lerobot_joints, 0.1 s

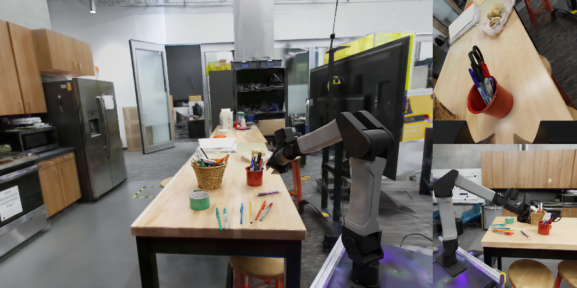R joints -30 90 63 -1 14 45, 399 -244 104, 62 -64 -45, -76 -35 -55, 23. Camera -58 659 425, 63 -75 -19, -77 -64 -4
{"j1.pos": -29.9, "j2.pos": 89.5, "j3.pos": 62.8, "j4.pos": -0.9, "j5.pos": 14.4, "j6.pos": 45.4, "grip.pos": 32}

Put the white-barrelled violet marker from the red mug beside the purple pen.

{"j1.pos": -31.1, "j2.pos": 91.9, "j3.pos": 58.2, "j4.pos": 15.3, "j5.pos": 18.1, "j6.pos": 39.8, "grip.pos": 31}
